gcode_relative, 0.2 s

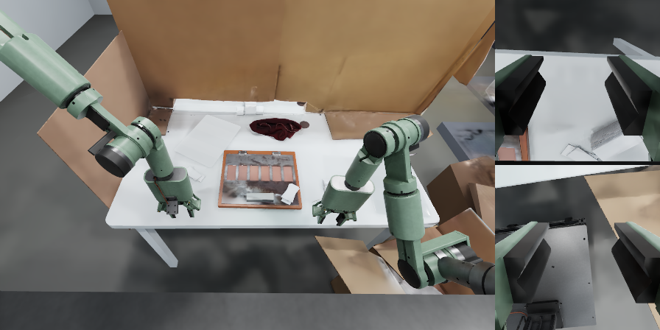R 412 -245 136, 1 -1 -100, -12 -99 1, 43. L 428 191 143, 0 0 -100, -5 100 0, 42. Base. Head 0 52. Camera 106 -1 783, 62 0 -78, 1 -100 0

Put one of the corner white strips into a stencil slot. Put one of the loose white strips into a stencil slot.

T1 G91 G1 X0.0 Y0.0 Z0.0 A0.0 B0.0 C0.0 S44.8
T2 G91 G1 X0.0 Y0.0 Z0.0 A0.0 B0.0 C0.0 S44.0
M100 (base) 10.2 -1.5 0.0
